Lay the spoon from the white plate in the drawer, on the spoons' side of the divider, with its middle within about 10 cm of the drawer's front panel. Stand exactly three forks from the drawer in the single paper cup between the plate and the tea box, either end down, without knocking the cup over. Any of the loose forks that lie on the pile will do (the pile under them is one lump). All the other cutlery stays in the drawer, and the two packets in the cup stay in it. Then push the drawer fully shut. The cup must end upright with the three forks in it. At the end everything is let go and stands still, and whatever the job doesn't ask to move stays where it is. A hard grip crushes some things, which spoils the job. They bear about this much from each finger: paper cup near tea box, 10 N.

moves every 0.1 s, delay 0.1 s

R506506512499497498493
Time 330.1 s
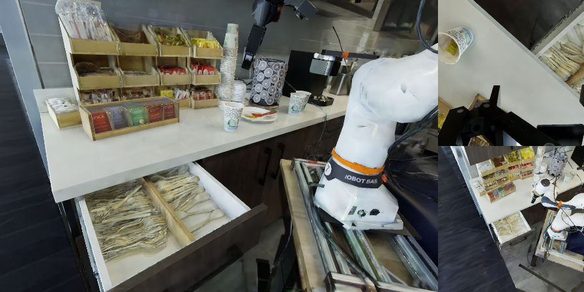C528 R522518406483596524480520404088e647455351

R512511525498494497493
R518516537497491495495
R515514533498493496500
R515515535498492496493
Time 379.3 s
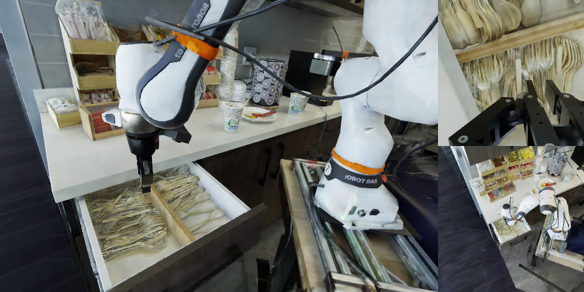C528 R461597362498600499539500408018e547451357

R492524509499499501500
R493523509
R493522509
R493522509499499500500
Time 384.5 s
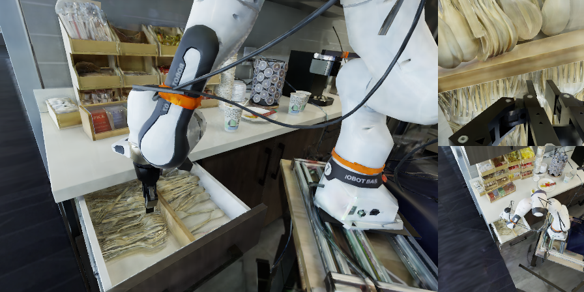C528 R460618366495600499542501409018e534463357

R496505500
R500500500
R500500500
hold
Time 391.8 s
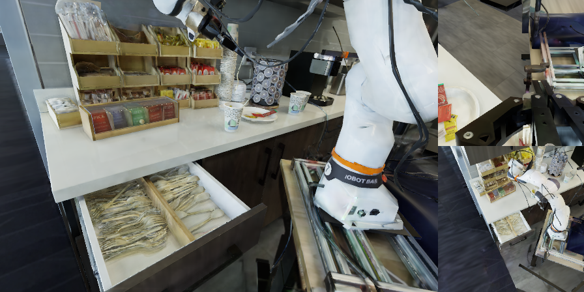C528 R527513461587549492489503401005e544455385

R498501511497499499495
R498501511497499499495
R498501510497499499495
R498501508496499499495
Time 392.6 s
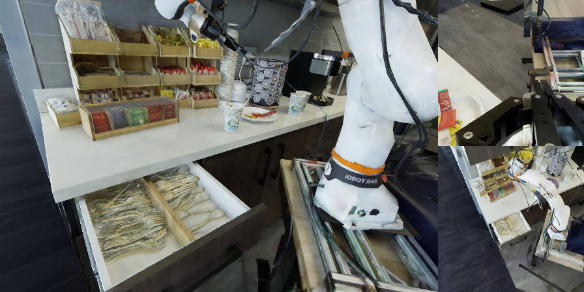C528 R528513465588547491488503401005e543457387

R495502502497499501495
R495502502497499501495
R496502501
R497502499
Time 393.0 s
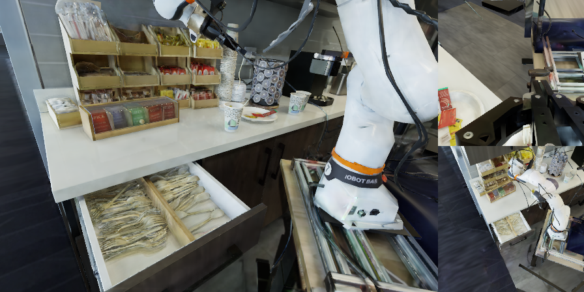C528 R527512466588547491489501401005e542458387

R498502498
R498502498
R499502498
R499501498
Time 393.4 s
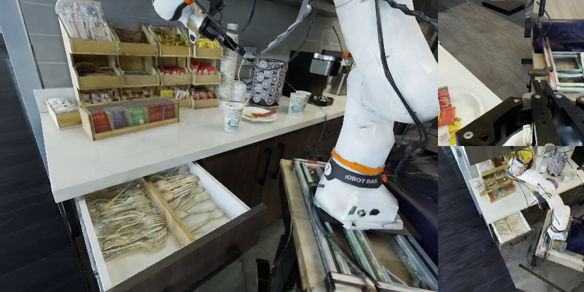C528 R527513466588547491489500401005e541459388

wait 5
R500502499
R499504499
R499518499
R499533500
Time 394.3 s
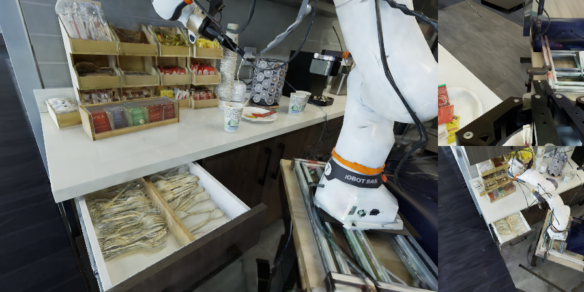C528 R526514465587548490489499401005e541459388

R500546501
R502540503
R503543504
R503545504
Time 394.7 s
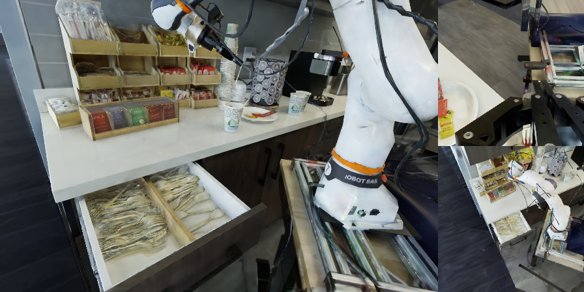C528 R526524464588547489488498401005e539461388

R502548503
R503538503
R503535503
R502532503
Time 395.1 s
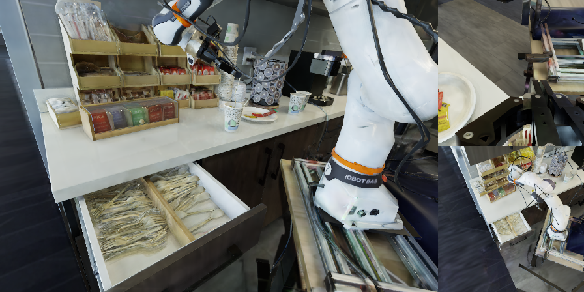C528 R526535464588546489489498401005e537464389

R502531503
R503528503
R503525503
R503520503
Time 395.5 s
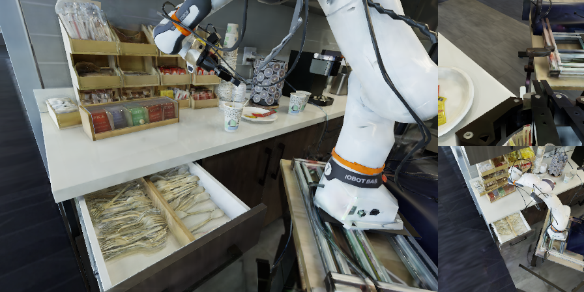C528 R526542464588546489489498401005e536466390

R503517503
R502516503
R502516503
R503517503
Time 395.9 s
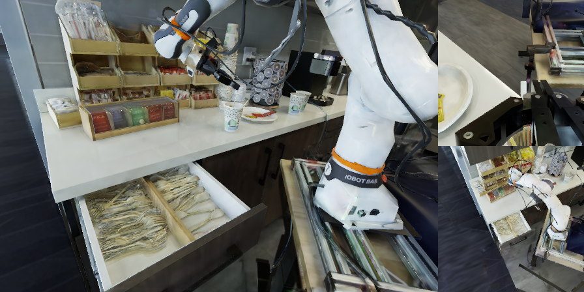C528 R526545464588547489489498401005e535467390

R503517503
R503514503
R503511503
R503509503
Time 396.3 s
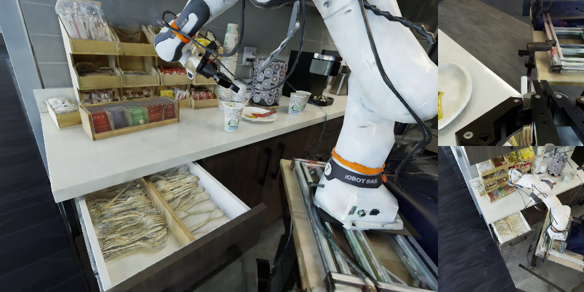C528 R526547464588546489489498401005e535467390

R503508503
R503506502
R503503501
hold
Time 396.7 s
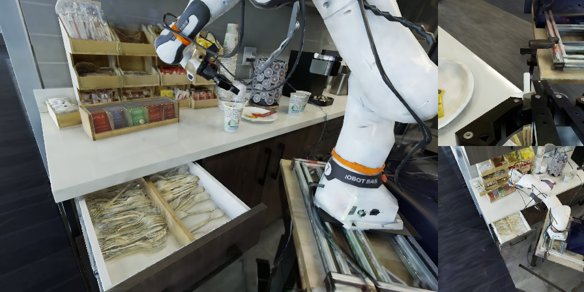C528 R526549465588547490489500401005e535467390

hold
R501498500
R500497500
R501497500
R501497500
R501497500
R501498499
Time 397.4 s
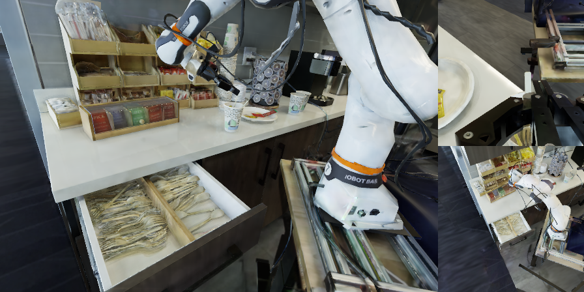C528 R526549465587548490489500401005e535467390

hold
hold
hold
hold
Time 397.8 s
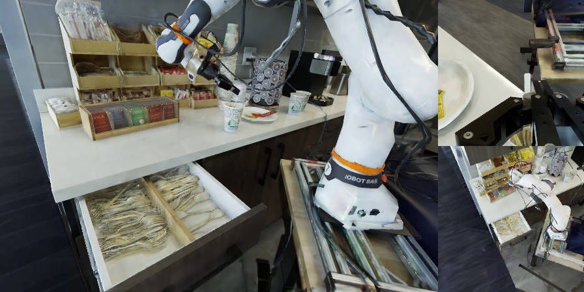C528 R527549465587548490489500401005e535467390

hold
hold
hold
hold
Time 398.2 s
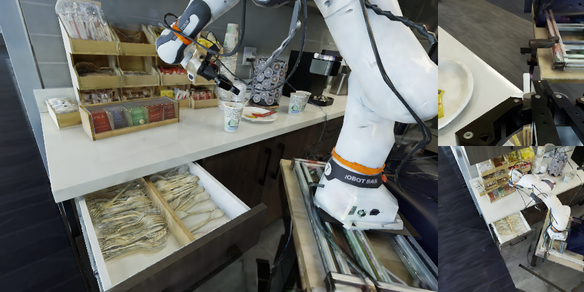C528 R526549465587548490489500401005e535467390

hold
R500500501500500499514
R500500501500500499513
R500499501500500499513
hold
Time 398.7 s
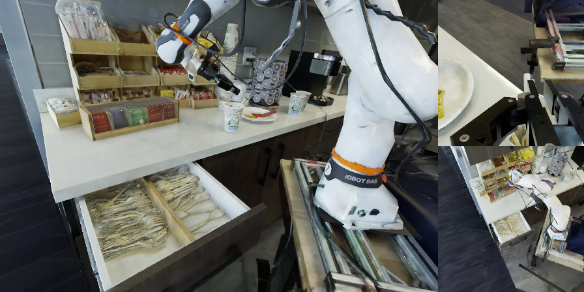C528 R526549465587548490489500401019e535467390

R491481498500499500500
R481463495
R476467481499498504500
R474478468498496508500
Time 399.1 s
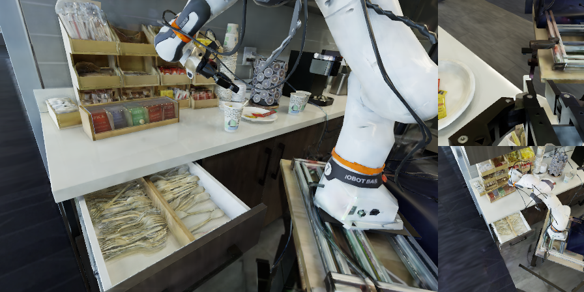C528 R523544464587549492490501401019e536465388

R478492461497496510500
R482504454496496511500
R484514452496496513500
R485519450496496514500
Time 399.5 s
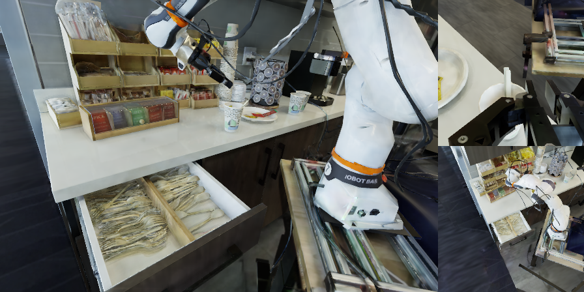C528 R516542454583556496496499400019e539459383

R490515460497498511500
R490514460497498512500
R489515459497498513500
R486516454497497514500
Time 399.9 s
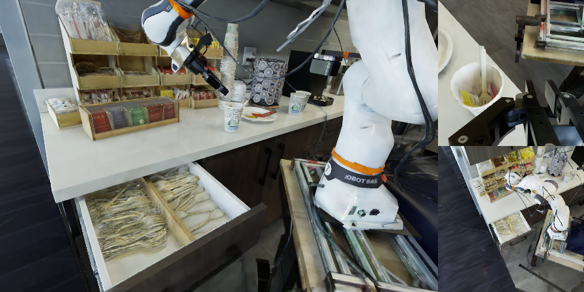C528 R512547443577564499502496400019e545454378

R490512462497498512500
R489511460497498512500
R487512458497498513500
R485515454497497514500
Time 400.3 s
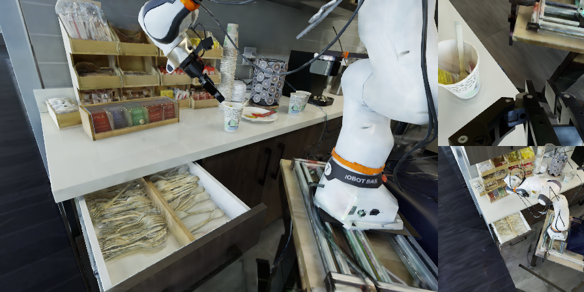C528 R508551432570571501507494400019e550449375

R489511463498498511500
R489510462498498511500
R488511460497498512500
R485514456496498513500
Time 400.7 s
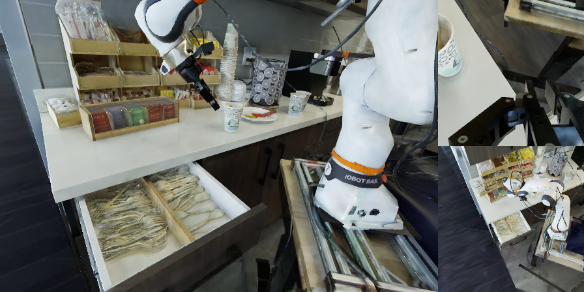C528 R504556422563578503512494401019e556445373

R489510464497499511500
R489510463497498511500
R487510462497498512500
R485512457497497513500
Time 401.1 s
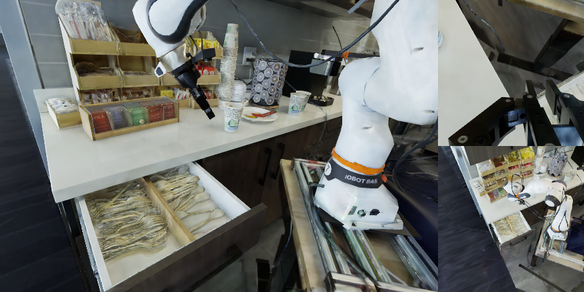C528 R500560411554584504517493402019e561443371

R488508465497498510500
R488508464497498511500
R487510463497498512500
R485512458497498513500
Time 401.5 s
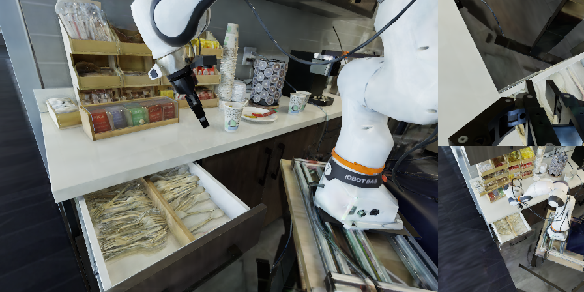C528 R496564401545589505523494403019e565441370

R489508466497499510500
R488508465497498510500
R486509464496498511500
R484511459496498512500
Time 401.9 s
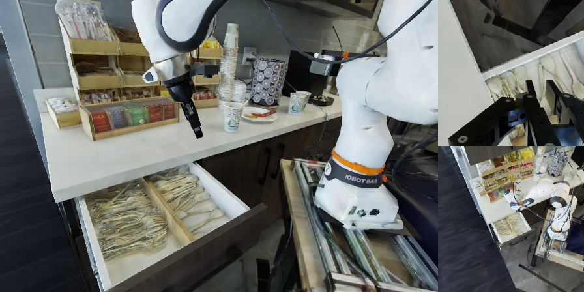C528 R492568390535593505528494404019e568440368

R488508467497499509500
R488508466497498510500
R486509465497498511500
R483512460496497512500
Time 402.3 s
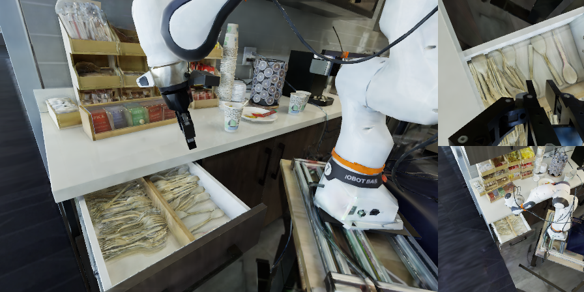C528 R487572378524597504533496406019e569439366

R488508469497499509500
R487511469497498509500
R485514469497498510500
R483518466497497511500
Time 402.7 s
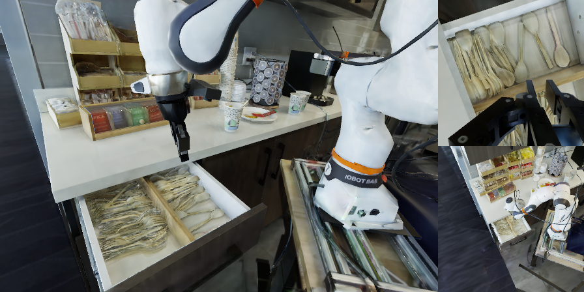C528 R484576369515599503537497407019e569439365

R482524465497497511500
R481530467497497511500
R480534471497498510500
R480540477497498509500
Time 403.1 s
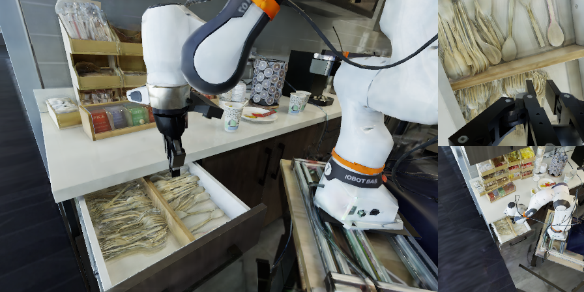C528 R480582358502600501541500409019e567440362

R479545482498497508500
R479546486498496507500
R482537491499497505500
R484534494499497504500
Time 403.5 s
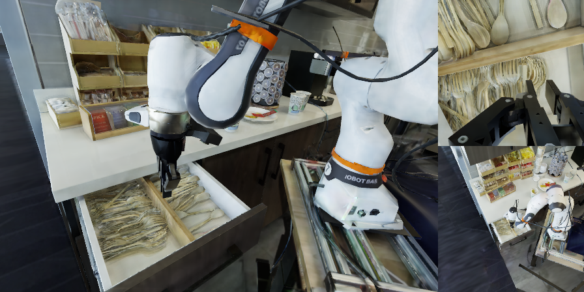C528 R476593352494600499544502410019e559444359

R484529496499498503500e469518500
R483526497499498503500e471518502
R483524499498498503500
R483522501499498502500
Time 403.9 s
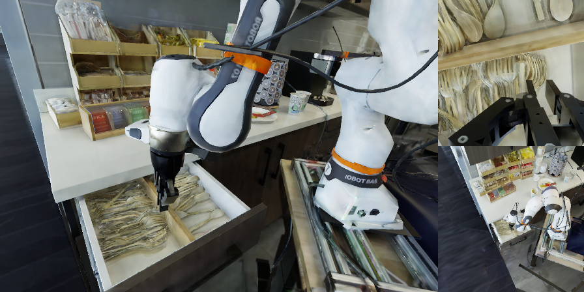C528 R475600350489599498545503411019e553447357

R485520501
R485518501499498501500
R486516500
R486516500499499502500
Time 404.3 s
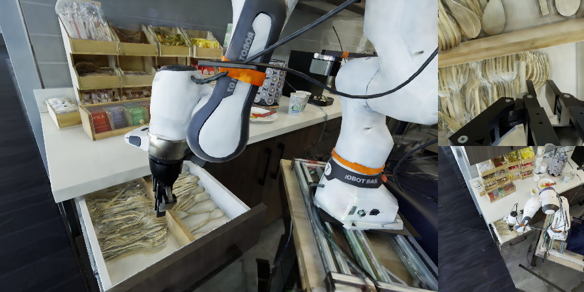C528 R473603349488599498546504412019e549450357

R487516501
R488514501
R489512502
R490509502
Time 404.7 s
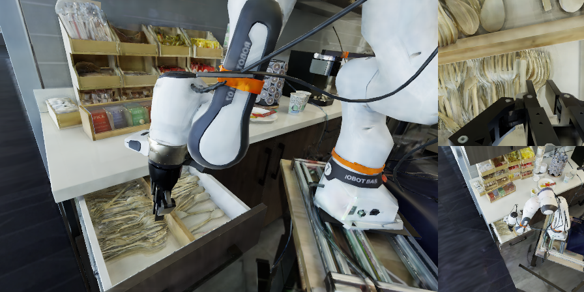C528 R472606348486599497547504412019e547451357

R490508503
R491507503
R491507503
R492507503
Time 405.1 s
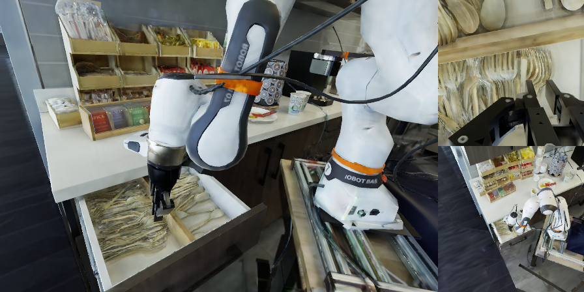C528 R471606349486599497547504412019e546452357

R495506502
R497504500
hold
R501499498
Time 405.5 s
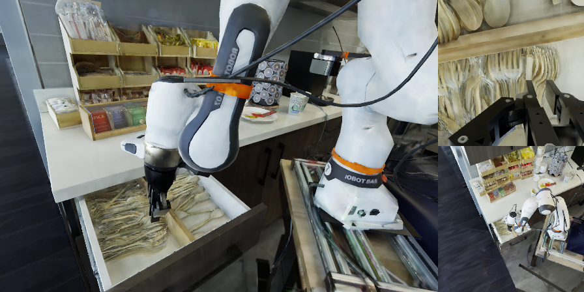C528 R469608349486599497547504412019e544453358

R502498499
R502497500
R502497500
R502497500
R502497500
R502497500
R502497500
R502497500
R505508505
R508516509500499500500
R509522511
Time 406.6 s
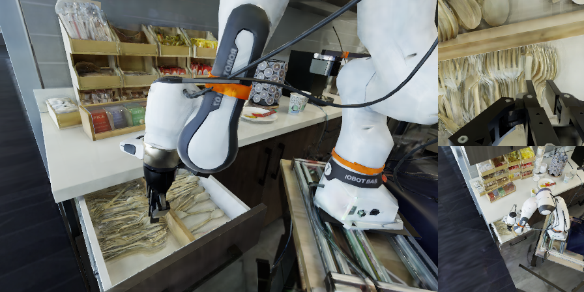C528 R470608349487599497547503412019e543454358

R506521510
R502523506
R499522502
R498522500
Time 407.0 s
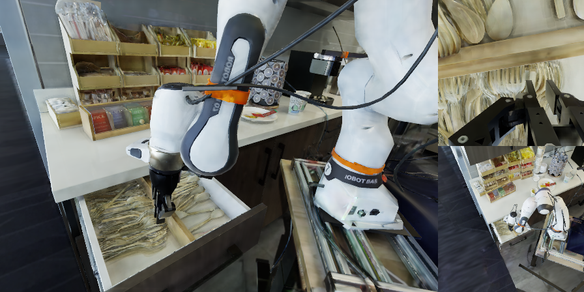C528 R473613352488599497548503412019e541456359

R496521499
R495520500
R493519500
R493519500
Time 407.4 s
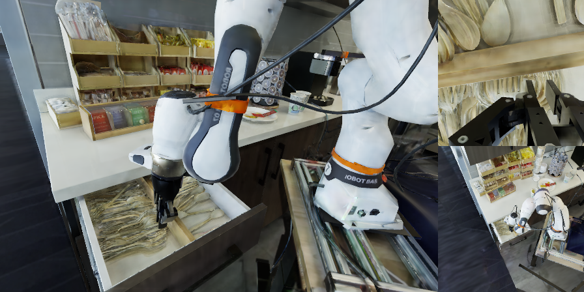C528 R473616352488599497548503412019e539458359

R493518500
R493515500
R493513500
R493510500
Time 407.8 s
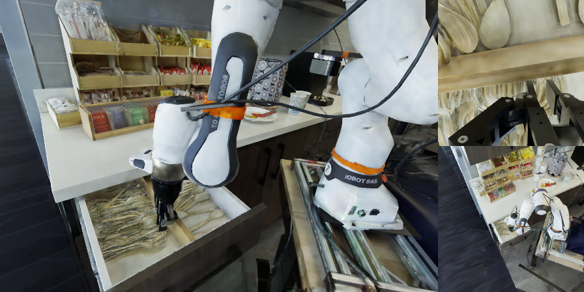C528 R473619352488599497548503412019e537459359

R493509500
R493508500
R494508500
R495508501
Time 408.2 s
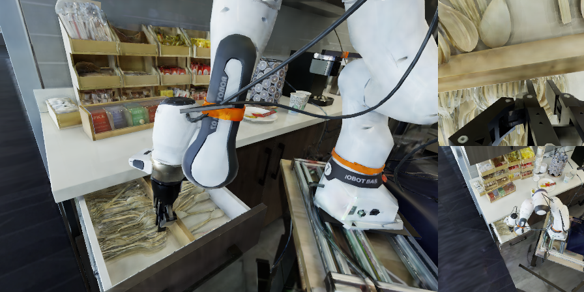C528 R472619352487599497548503412019e536460359

R497507501
R498504500
R500502500
R501502500
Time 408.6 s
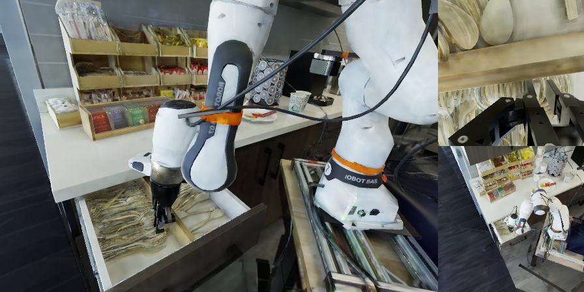C528 R471620352486599496548504412019e535462360

R501502501
hold
hold
hold
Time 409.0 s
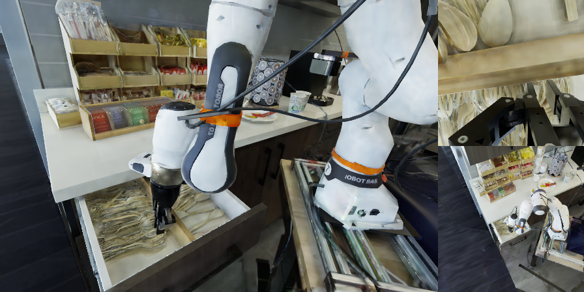C528 R472621352486599496548503412019e534462360

hold
hold
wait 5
R500498500500499500481
R500498500500499500481
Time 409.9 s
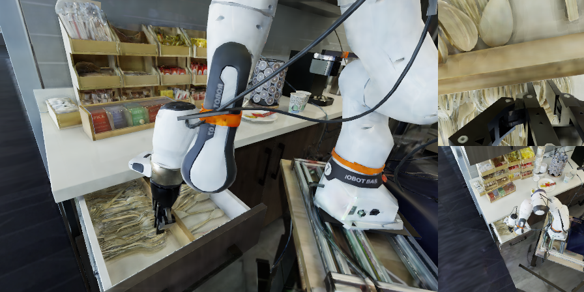C528 R472621352486599496548503412016e534462360

R500498500500500500485
R501498500500500500493
R501498499500500500494
R501498499500500500495
